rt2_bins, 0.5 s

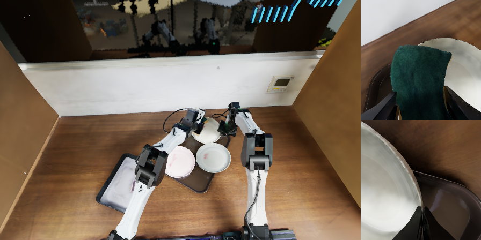R 527 -246 35, 21 23 -95, -37 -88 -29, 3. L 572 -114 89, 65 -44 -62, -57 -82 -1, 48. Camera -69 26 889, 65 -3 -76, -6 -100 -1

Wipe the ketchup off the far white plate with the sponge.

0 128 128 128 128 128 128 255 128 128 129 128 128 128 243
